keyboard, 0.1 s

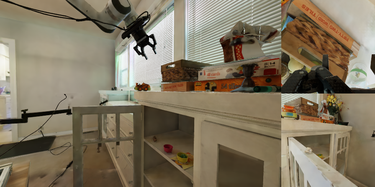R 63 -208 688, 52 82 24, -80 37 48, 60. Camera 394, 0 3 100, 100 0 0

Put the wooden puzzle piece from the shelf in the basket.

> a7 f13 j1
